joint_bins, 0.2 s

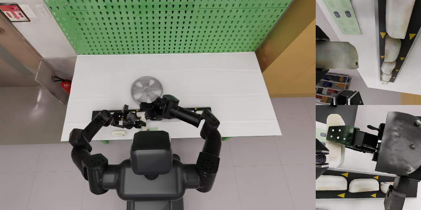R joints -58 -24 79 -91 -18 41 51, 429 50 203, -9 49 -86, 98 18 0, 12. L joints -38 42 -64 -69 116 60 -10, 373 79 143, -5 -87 -49, 9 -49 87, 39. Camera -23 -20 1427, 40 -1 -92, 0 -100 1

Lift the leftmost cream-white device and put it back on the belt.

128 128 128 128 128 128 128 0 128 128 128 128 128 128 128 0
